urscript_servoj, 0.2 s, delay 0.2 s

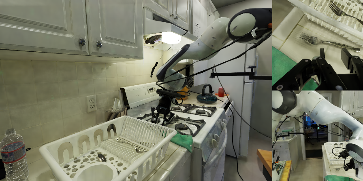R joints -23 40 -6 -93 47 103 24, 598 -128 88, 4 74 -67, 96 15 22, 36. Camera 397 534 385, 44 -88 -15, -89 -45 -3
servoj([-0.4057, 0.7045, -0.0972, -1.6269, 0.8140, 1.7896, 0.4198])
rq_move(152)

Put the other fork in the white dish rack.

servoj([-0.4347, 0.8030, -0.0747, -1.6345, 0.9989, 1.7710, 0.6097])
rq_move(153)
